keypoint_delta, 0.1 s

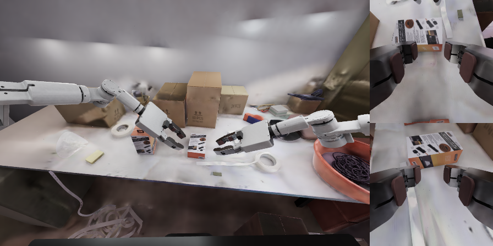R 180 572 496, -69 67 28, 40 3 92, 62. L -30 539 508, 65 76 0, -16 13 -98, 72. Base. Camera 638, -1 62 79, 100 2 0

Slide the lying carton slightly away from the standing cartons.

R495506507502499505498499496 L501508509497500495500499504 B500500500
